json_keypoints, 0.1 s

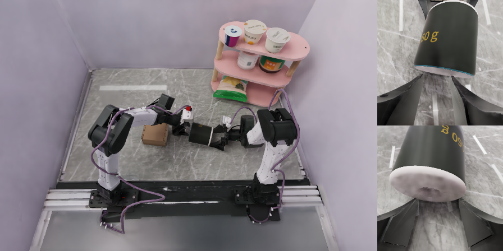R 288 -132 20, 16 97 -21, 99 -17 -2, 79. L 314 -15 62, -7 -86 -51, -100 9 -2, 50. Camera -187 17 949, 51 -3 -86, -2 -100 3
{"right": {"points": [269.0, -247.6, 45.1, 239.5, -123.5, 21.5, 336.8, -140.0, 19.4]}, "left": {"points": [322.1, 88.2, 123.1, 279.6, -11.5, 61.0, 349.0, -17.7, 62.5]}}

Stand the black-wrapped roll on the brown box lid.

{"right": {"points": [269.4, -237.3, 48.9, 237.7, -113.8, 25.6, 334.4, -127.8, 24.7]}, "left": {"points": [318.1, 96.9, 130.7, 268.9, -2.3, 70.6, 345.6, -11.0, 71.6]}}
